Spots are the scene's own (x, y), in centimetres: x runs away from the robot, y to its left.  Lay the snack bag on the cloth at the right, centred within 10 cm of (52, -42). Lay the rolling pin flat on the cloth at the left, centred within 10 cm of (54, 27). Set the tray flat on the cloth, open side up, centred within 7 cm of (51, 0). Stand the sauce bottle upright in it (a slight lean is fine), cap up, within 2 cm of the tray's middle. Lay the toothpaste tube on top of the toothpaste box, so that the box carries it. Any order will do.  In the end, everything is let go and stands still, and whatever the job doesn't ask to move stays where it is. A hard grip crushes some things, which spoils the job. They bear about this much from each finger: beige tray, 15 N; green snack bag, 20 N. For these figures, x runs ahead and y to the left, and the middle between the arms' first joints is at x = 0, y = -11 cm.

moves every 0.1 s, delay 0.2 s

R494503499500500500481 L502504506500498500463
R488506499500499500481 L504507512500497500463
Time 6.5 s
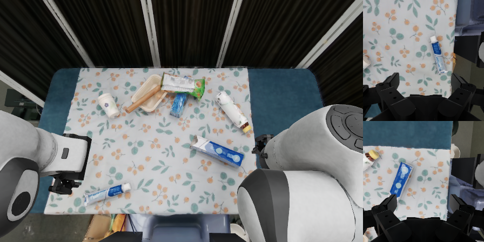C569 R552639264501600498501498400085e554555147 L428642264499600498497498400085e429554149

R471513497500498500485 L509517529500493500466
R460519496500498500494 L513523541500489500475
R449525495501497500500 L516530552500486500484
R446527496501497500500 L517530555500485500494
R444527495500497500500 L516530556500485500500
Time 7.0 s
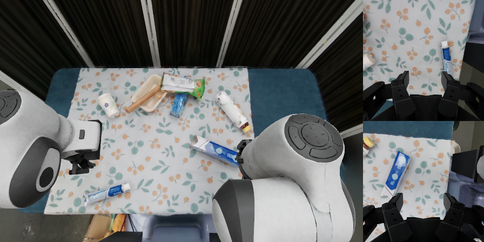C569 R542644262501600497503497400066e554554147 L431648274499600498508498400054e430550161

R444526495500496500500 L517530555500485500500
R444526496501496501500 L516531555500486500500
R444526495501497501500 L516530555500486500500
R444527495500497500500 L516530556500485500500
R444526496500497500500 L516531556501485500500
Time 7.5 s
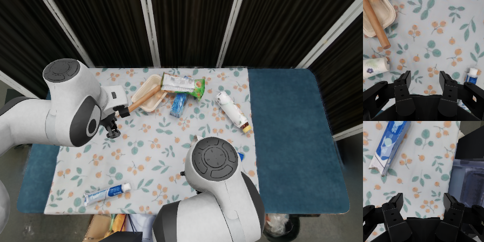C569 R512658259501600499511498401066e554551156 L439665302500600498535499407048e431549198

R443526496500497500500 L517531556501485501500
R444526495500497500500 L517531556500485501500
R444526495500497500500 L515530555500486500500
R444526497500496500500 L514529552500487500500
R444527496500496500500 L511523542500489501500
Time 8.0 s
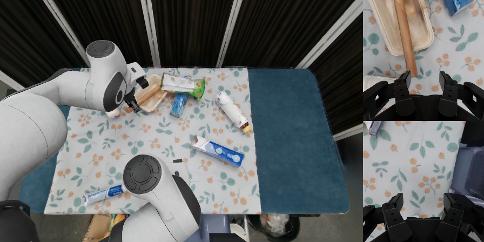C569 R480674254501600499518499402066e544548179 L449684334501600500563499422048e432564231

R443527496501497500500 L511518535499491501500
R443526496501497500500 L507510522499494500500
R444526496501497500500 L503507514500496500500
R446525497500497500500 L500503505
R449524498500497500500 L501501502
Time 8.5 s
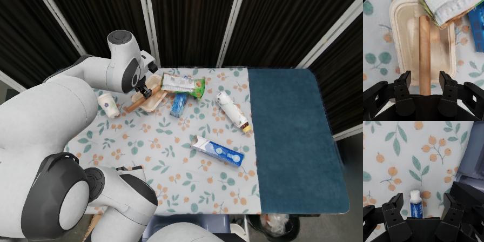C569 R450688250501600499525499403066e532554205 L454694352501600500575499434048e436579247

R458519499500497499500
R466515499
R479509500
R487506500501499500500
R496503501
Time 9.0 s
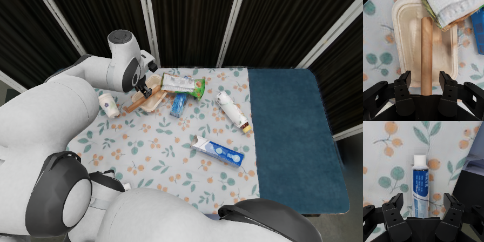C569 R428698248501600499529499404066e519566220 L454694353500600500576500434048e436580247

R498501501
hold
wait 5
R500507500500501500500 L500506499
R500515501500503500500 L500512498
R499527502 L500523497
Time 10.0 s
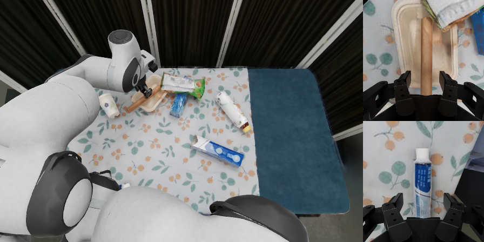C569 R426699248501600500530500405066e517568221 L454695353500600500576500435048e436581248

R499532502500502500500 L500528498
R499525501 L500522499
R499515501 L500513500
R499503501501500500460 L500502500500500500460
R499500500500500500460 L500500500500500500460
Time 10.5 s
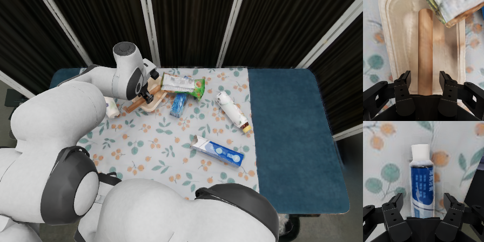C569 R426712249501600499526499404066e512574225 L454706352501600500576499434048e437585251

R499500500500500500460 L500500500500500500460
R500500500500500500460 L500500500500500500464
R501500500500500500460 L500500500500500500473
R501500500500500500464 L500500500500500500476
R501493500500500500464 L496496496500500500476
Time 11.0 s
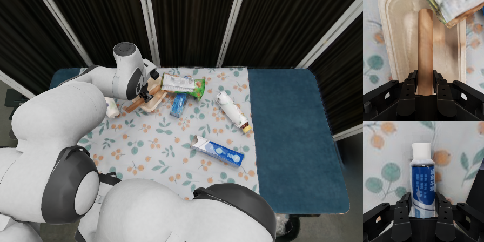C569 R426713249501600500526500404036e511574225 L454706352501600500576500434024e437585251

R501486500500500500464 L493492492500500500476
R502472500500502500490 L490484488500498500490
R504463500499503500490 L491478488501497500490
R513461503499504500490 L494465492502495499490
R521464505499505500490 L497456495502493499490
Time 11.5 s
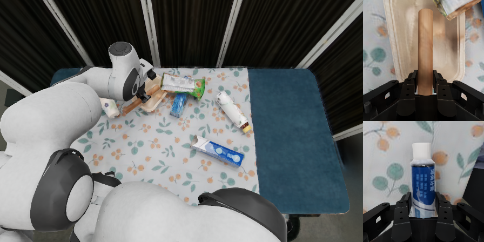C569 R426706249501600500524500403036e514571222 L452702349501600500577500436024e436580248

R540478511500508500490 L483460488503488499490
R553488515500510500490 L470472478504485499490
R561498519500509501490 L455491468506483498490
R559500520500508501490 L451498465506482498490
R558500519500509501490 L449502463506482498490
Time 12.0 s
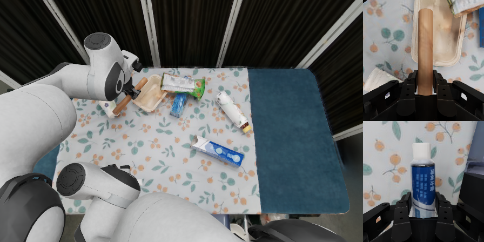C569 R441693254502600500512500401036e525560215 L445685345501600505587501451024e433568237

R558499518500509501490 L450500464506483498490
R559499519500508501490 L451500465506483498490
R559500519500508500490 L450500465506483498490
R557500520500509500490 L452507466507482498490
R557500519500509501490 L453513467507481498490
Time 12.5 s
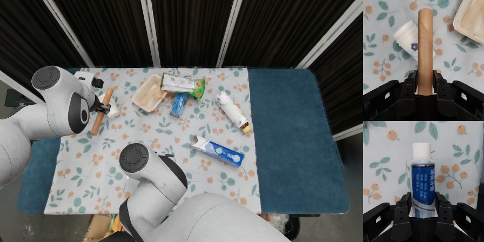C569 R476694267501600499493499400036e537553207 L415685325501598518599501487024e426557222

R558500519500508501490 L462526472504490499490
R559500519500508500490 L469533477
R558500520501509500490 L479534486
R557500521501509500490 L484531490
R556500519500508500490 L493519495
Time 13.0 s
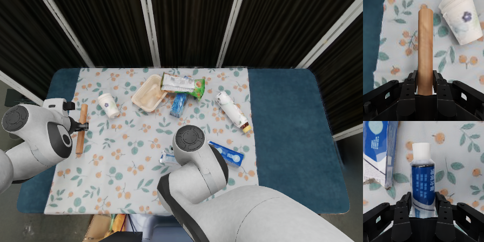C569 R508695278501600499475499403036e545551205 L393697309499597524600500507024e421557220

R553500518500507500490 L496511498
R542500515500506501490 L499503500
R533501513500505501490 L500500501
R519500509500503500490
R512499506
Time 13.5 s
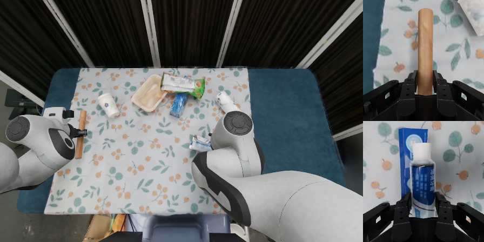C569 R535695288501600499461500408036e550551207 L389705307499597525600499507024e416561226

R504499502
R502499501
hold
hold
hold
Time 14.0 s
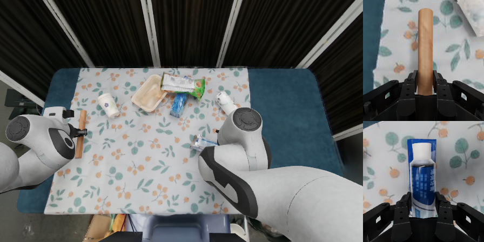C569 R539695290501600499460500409036e552552208 L389705307499597525600499507024e416561226

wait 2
L500504499
L500509499
R500507500 L500518500
R500515499 L500523502
R500518500 L500518503
R500516501 L499510502
R500506501501501500530 L499502502500500500530
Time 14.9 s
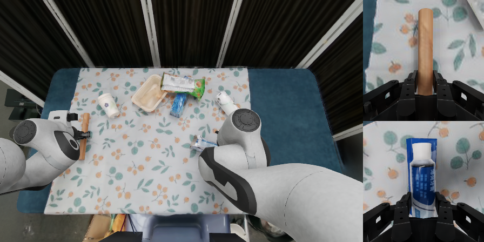C569 R540698290501600499460499408036e552552211 L390712307499597525600499507024e414564230

R500502501500501500530 L499501501500500500530
R499502500500501500530 L500501501500500500530
R499502500500500500522 L500501500500500500522
R499495500500500500513 L500494500500500500514
R500487500 L500487500499501501505
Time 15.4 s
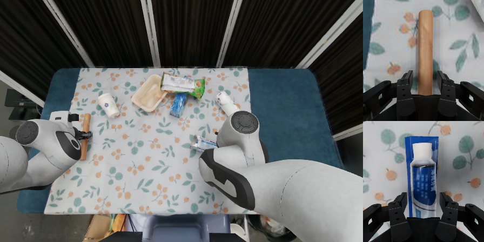C569 R540701290501600499459500409053e552554214 L389713307499597525600499507041e412566231

R500472499501495499500 L500467500499503501500
R499462499502489498500 L502452500498503500500
R501463502504484497500 L511450504497505500500
R504468506505481496500 L519457510496508501500
R508485511506475495519 L537478523495511502500
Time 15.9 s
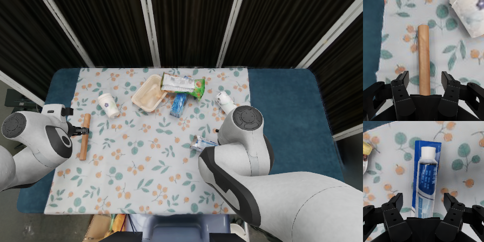C569 R540691291503600502467502406066e551550204 L390701308499597525600500503054e418559223

R509496512507469493519 L547491531494514502500
R512507518509466493515 L552502535493514502500
R514510523510463492506 L551504537494513502500
R516512529510462492500 L549503536494513502500
R516513530510463492500 L550502536494514502500
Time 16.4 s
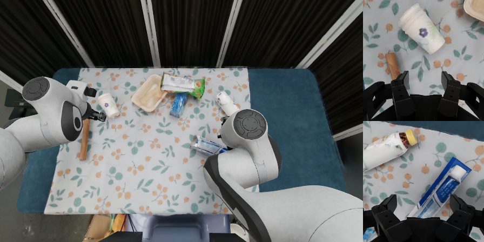C569 R543682297508598517520515403085e551549198 L410689320502599516598501480054e425557221

R516513533510463493500 L550505536494513502500
R518513534510462492500 L550509537495513502500
R516512530510462492500 L547514535495511501500
R512510525509462493500 L545516533496508501500
R509508523509462493500 L535514528497506502500
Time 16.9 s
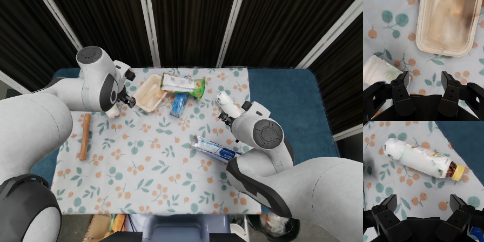C569 R552689315500591542586521454085e560555215 L440692340502600505588500453054e433569237

R511507526510460492500 L529512523498505502500
R511511526510463494500 L517507514498503501500
R509511523508467495500 L509504509499502501500
R505504514505481497500 L502502504
R502502512503485498500 L501501502
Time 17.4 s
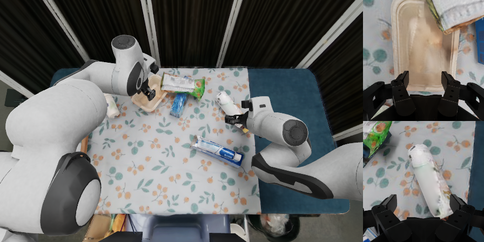C569 R559694327479584550596509525085e586568224 L456699352501600500583499444054e439581248

R498503511504480495500
R503503513504485498500e539534489
R508505506502492500500
R496501500500495499500
R495496503
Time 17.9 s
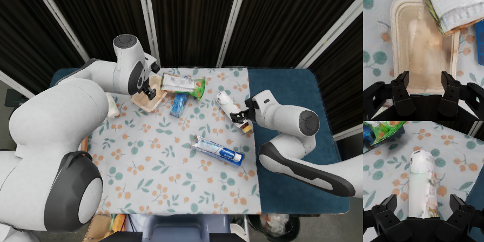C569 R563696334469581549585500553085e611585220 L457699353501600500582499443054e440582249

hold
R499502499
R498501499
R498501499
hold
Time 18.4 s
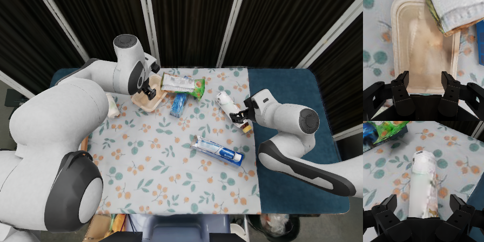C569 R562696334469582548583500555085e612586219 L457699353500600500583500444054e440583249

hold
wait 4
R500504500 L500506500
R500509500 L500512499
R500520502500501500500 L500524500
R500527503 L500530500
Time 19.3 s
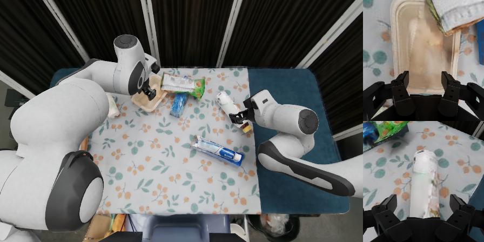C569 R561697334468582548583500555085e612586220 L457699353500600500583500444054e440583249

R500528503 L498525497
R500524502 L496514494
R502515502 L496502487500495499500
R500509502 L497499481500491499500
R500503502501500500460 L500499467501483500500
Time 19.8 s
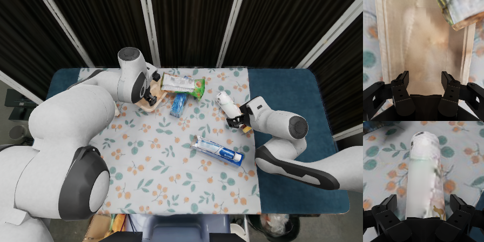C569 R561710334468582548584500555085e609591228 L456712351500600499584500445054e440587251

R501501501501500500460 L503499456501476500500
R501500500500501500460 L505500448501478500500
R500500501500501500460 L503499450500481500500
R500500501500500500460 L502499451500484500500
R500500500500500500460 L503499451501487500500
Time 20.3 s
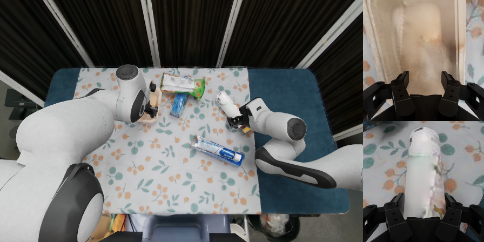C569 R561711334468581549584500554058e608592230 L457711331500600499597500477054e443576242

R500501500500500500460 L503499450501490500500
R500501500500500500460 L502499451501492500500
R500495500500500500460 L502499459501495499500
R500488500 L502499466501497499500
R499475499497502501490 L501499478500497500500
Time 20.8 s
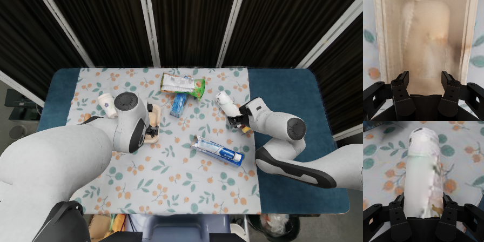C569 R561711334469581549584500555051e609592229 L459711306500600500600500498054e445565231

R499464499494504502490 L501499486
R493451497488508503490 L500493495
R487444496485511505490 L499488499
R474449494480514506490 L499471502
R468458492477517506490 L500460502
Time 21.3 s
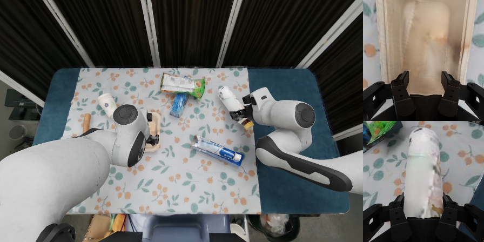C569 R560696334470586541589510545051e611586221 L460710298500600500600500501054e444561225

R459468491474518507490e475480508 L495456499
R455468492474519508490 L488461495
R450472491473518508490 L468473492500500500531
R448475490474518507490 L453479490500500500531
R445482490474518507490 L441485489500500500528
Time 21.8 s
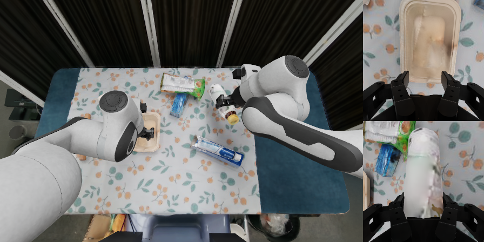C569 R539677328467594509594533503051e601576221 L456691299500600500600500501056e438553213

R442486490475518508490 L443486490500501500519
R442494490476517508490 L445487490500501499510
R443497490477517507490e480510524 L443487490
R442499490478516506490e479510523 L443487490
R440499491479515506490 L445487490
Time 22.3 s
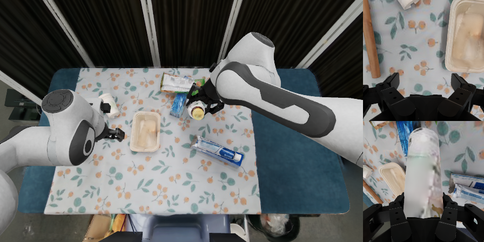C569 R509671321452585478582534454052e591579234 L426683295501600500600499502085e428549202

R440501491479516507490 L445488491
R443504491479516507490 L444487491
R445502491481515507490 L447487492
R446500491482514506490 L451488492
R457499494485511505490e485509511 L462491494
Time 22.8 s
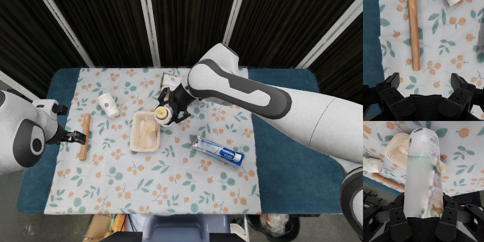C569 R478673315435567464560516422052e583588246 L395676290501600500600499502085e422548196

R467499496488509504490e487507508 L469493495
R479496499492506503490 L482497497
R486496499496503502490 L488499498
R495496500 L497500499
R498495501
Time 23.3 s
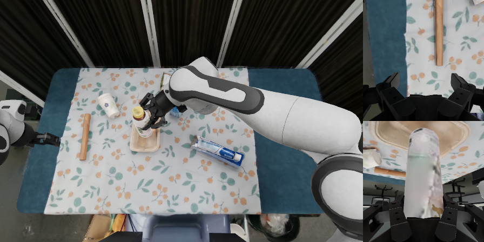C569 R459674312425555462546501411052e577593251 L378672287501600500600499501085e420548195

R499495501
R499495500
R499495500
R499495500
R500496500
R501498500
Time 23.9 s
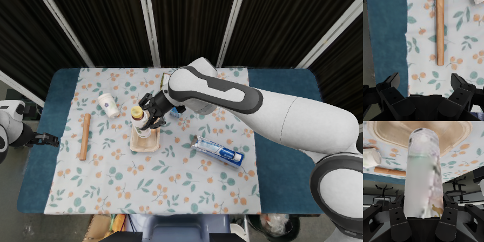C569 R458674311425553462545500411052e576594251 L377672287501600500600499501085e419549195

hold
hold
hold
R499506501
R499513502
R499524503
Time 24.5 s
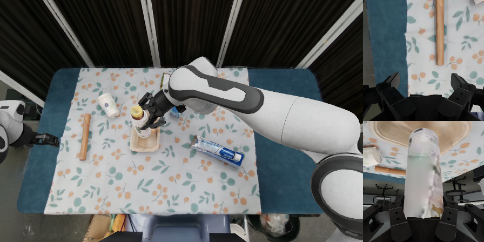C569 R458673312425553462545499411052e576594252 L377672287501600500600499501085e419549195

R498531504
R499525503
R499515503
R500504502501500500533
R500502502500500500533
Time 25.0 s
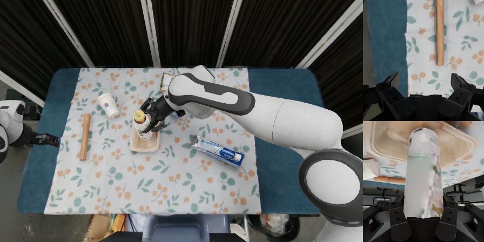C569 R458685312424553462545499411052e575600254 L377672287501600500600499501085e419549195

R499502500500500500533
R499502500500500500526
R500503500500500500517
R501504500500500500507
R507501504
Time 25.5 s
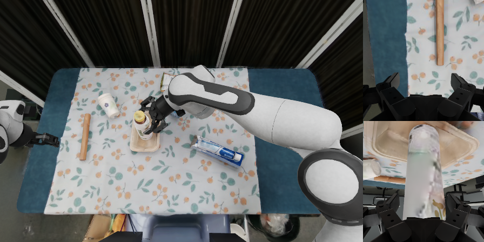C569 R458685312424553462545500411081e576600254 L377672287501600500600499501085e419549195

R513497507
R528489513500500499500
R539484517500501498500
R543484523501504493500
R539489525501507488500
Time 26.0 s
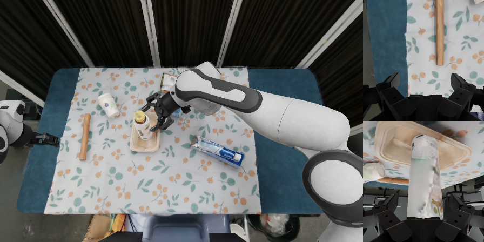C569 R465682317424553463544500410085e577598253 L377672287501600500600499501085e419549195

R529499530501511480500
R525506537501515475500
R523511542502517473500e459478499
R524512543502517473500e458487502
R527515545502516473500
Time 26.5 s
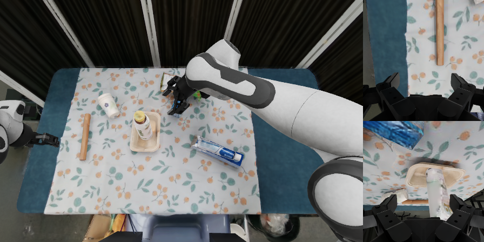C569 R484680334439576479522491403085e573588249 L377672287501600500600499501085e419549195

R527518546502516473500
R527521544502516474500
R525521543502516475500
R521517535501513479500
R518514530501510483500
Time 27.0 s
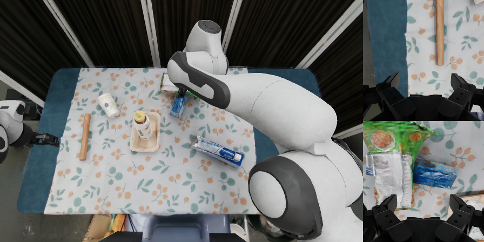C569 R497688357478597496487493401085e553590253 L377672287501600500600499501085e419549195

R512508519501507489500
R508505513500504493500
R503502505500502497500
R502500503
hold
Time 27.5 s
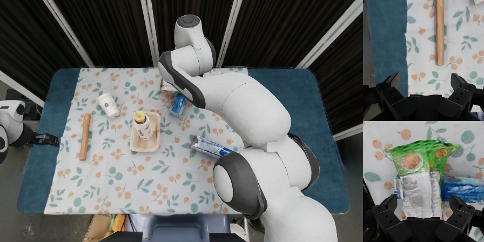C569 R504694368500600499472499404085e542602258 L377672287501600500600499501085e419549195

hold
hold
hold
hold
hold
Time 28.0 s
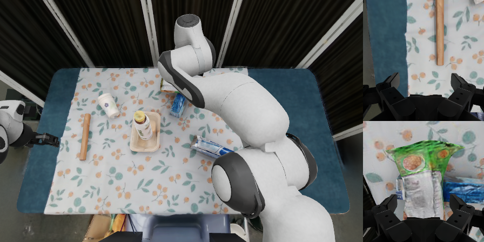C569 R504694368501600499471500404085e542603258 L377672287501600500600499501085e419549195

R501506499
R501511498500499500500
R501522498
R501527499500498500500
R501523501
R500513501
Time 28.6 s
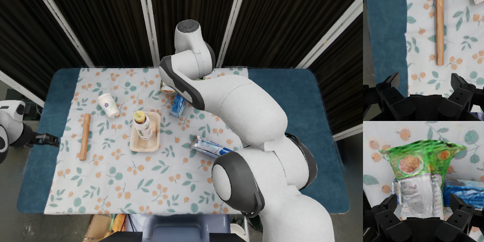C569 R504700367501600499473500404085e542604258 L377672287501600500600499501085e419549195

R500502502500500500491
R500499501500500500491
R500500501500500500494
hold
hold
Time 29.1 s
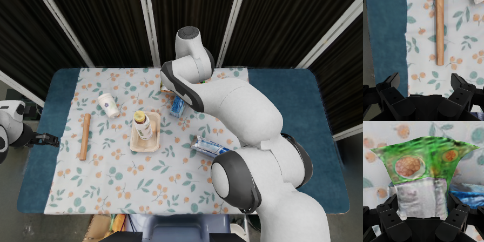C569 R505705368501600499473500404076e542606259 L377672287501600500600499501085e419549195

hold
R499495500
R499490500
R500479500
R500471499
R499469499
R499472498
R500481498
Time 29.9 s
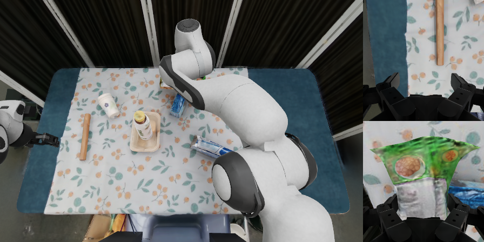C569 R505696368501600500473500404076e542603258 L377672287501600500600499501085e419549195

R500487499
R500495499
hold
hold
hold
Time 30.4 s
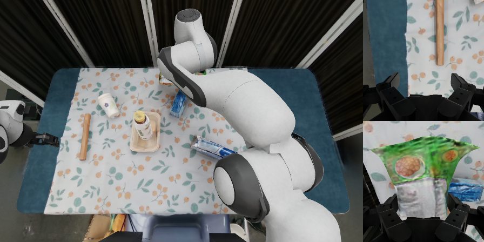C569 R505689368501600500473500404076e543599256 L377672287501600500600499501085e419549195

hold
R504499495
R509499491
R520500480
R528500471500500502500
R537501461
R541500457501501502500
R541502456
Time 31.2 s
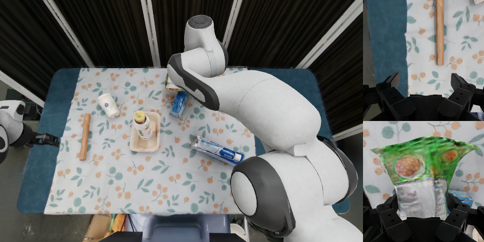C569 R515689359500600499473499404076e549588251 L377672287501600500600499501085e419549195

R539502456501500502500
R540503457501500502500
R541503457502500502500
R541503457501500502500
R540503457501500502500
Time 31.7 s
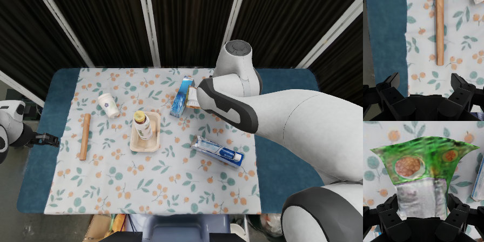C569 R537690337498600500472499404076e560569236 L377672287501600500600499501085e419549195

R534508464501501502500
R529514469
R518522479
R513525487
R507529494
